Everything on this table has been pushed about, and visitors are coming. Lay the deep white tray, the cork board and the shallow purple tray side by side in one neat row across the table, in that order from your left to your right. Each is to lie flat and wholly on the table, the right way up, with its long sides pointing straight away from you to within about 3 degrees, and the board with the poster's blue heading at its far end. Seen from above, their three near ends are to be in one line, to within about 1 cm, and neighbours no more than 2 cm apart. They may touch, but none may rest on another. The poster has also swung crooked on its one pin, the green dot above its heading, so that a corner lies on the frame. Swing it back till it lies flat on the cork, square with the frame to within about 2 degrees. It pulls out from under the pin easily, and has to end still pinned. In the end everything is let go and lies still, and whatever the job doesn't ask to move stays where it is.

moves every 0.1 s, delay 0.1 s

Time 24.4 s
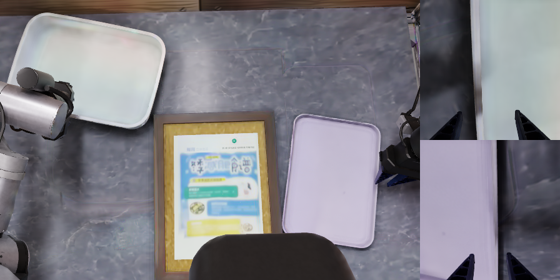C576 R600770290473594480596524485031e621677250 L419757330492595531520471594049e408695246

R498517498 L498532500
R499515498 L498528501
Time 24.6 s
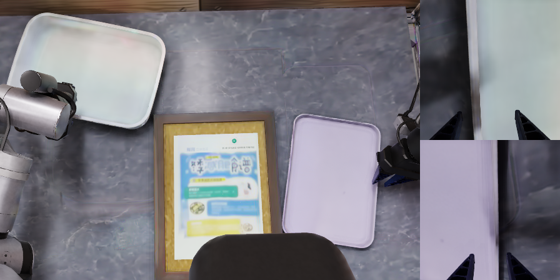C576 R600773290473594480596524485031e620679251 L419762331492595531520471594049e410697246

R499512498 L498522501
R499510497 L498516500
